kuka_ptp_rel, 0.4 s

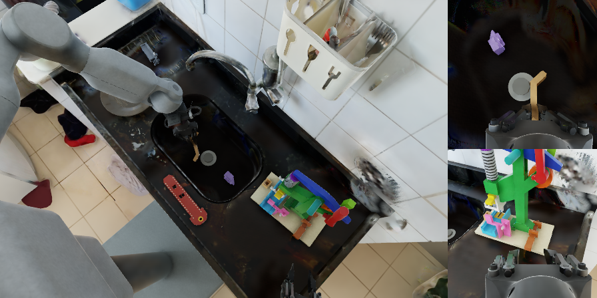R joints 9 -20 -71 126 72 -13 -7, 399 -338 313, 66 34 -66, 46 -89 0, 44. L joints -28 -52 110 -80 -22 -5 29, 467 200 88, 3 -31 -95, -86 47 -18, 11. Camera 293 -157 1080, 23 25 -94, 73 -68 0

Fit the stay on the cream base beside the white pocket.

R: PTP_REL {A1 -0.36, A2 -1.83, A3 3.65, A4 -2.23, A5 -1.38, A6 -3.77, A7 -7.85}
R: GRIP(45.3)
L: PTP_REL {A1 -4.91, A2 4.10, A3 1.91, A4 -11.83, A5 9.30, A6 11.25, A7 -8.64}
L: GRIP(0.0)
